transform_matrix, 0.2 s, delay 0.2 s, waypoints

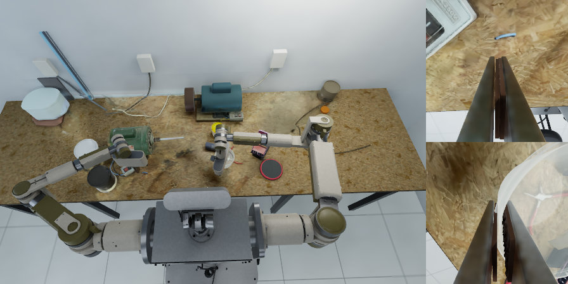R 375 -84 117, 13 -5 -99, 94 -32 14, 4. L 376 368 93, -8 0 -100, -6 -100 0, 0. Camera -100 -39 1272, 47 0 -88, -3 -100 -2
right matrix: 0.319 0.939 0.127 0.375 0.948 -0.315 -0.052 -0.084 -0.009 0.138 -0.990 0.117; gripper: 0.004
left matrix: 0.995 -0.058 -0.079 0.376 -0.058 -0.998 0.000 0.368 -0.079 0.004 -0.997 0.093; gripper: 0.000

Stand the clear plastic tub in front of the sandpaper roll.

right matrix: 0.315 0.942 0.116 0.308 0.949 -0.312 -0.038 -0.036 0.000 0.122 -0.993 0.065; gripper: 0.000
left matrix: 0.995 -0.057 -0.079 0.375 -0.057 -0.998 0.000 0.368 -0.079 0.004 -0.997 0.093
